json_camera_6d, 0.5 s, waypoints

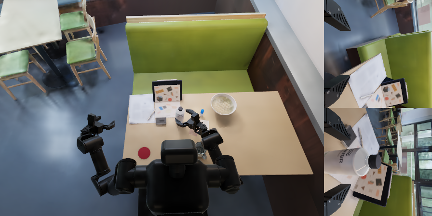R 134 45 1420, -62 -41 67, 74 -58 34, 108. L -397 80 1371, 29 -35 89, 94 28 -20, 108. Camera 1343, -2 -52 -85
{"right": {"position": [0.134, 0.045, 1.420], "rotation": [-0.251, -0.706, -0.662, 0.743, -0.579, 0.336], "gripper": 0.108}, "left": {"position": [-0.397, 0.080, 1.371], "rotation": [0.181, -0.896, -0.406, 0.940, 0.279, -0.197], "gripper": 0.108}}

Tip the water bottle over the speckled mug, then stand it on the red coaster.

{"right": {"position": [0.121, 0.036, 1.432], "rotation": [-0.251, -0.702, -0.667, 0.743, -0.581, 0.333], "gripper": 0.040}, "left": {"position": [-0.397, 0.080, 1.371], "rotation": [0.181, -0.896, -0.406, 0.940, 0.279, -0.197], "gripper": 0.108}}
